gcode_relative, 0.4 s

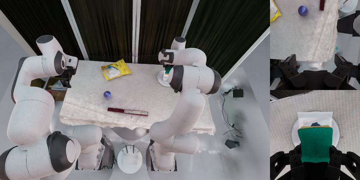R 597 -334 123, 0 0 -100, -26 -97 0, 50. L 332 345 353, 0 -1 -100, -100 0 0, 85. Camera -187 -43 1165, 49 0 -87, 1 -100 1

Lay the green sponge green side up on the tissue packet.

T1 G91 G1 X-0.5 Y-0.4 Z-7.6 A0.0 B0.0 C0.0 S18.0
